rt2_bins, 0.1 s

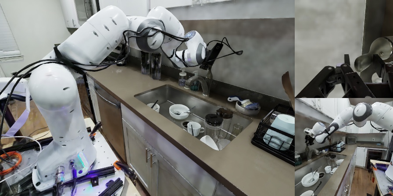R 932 49 238, 78 2 -62, -62 -1 -78, 43. Camera -10 -498 513, 52 72 -47, 81 -59 -2

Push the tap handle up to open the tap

0 123 128 127 128 128 128 130
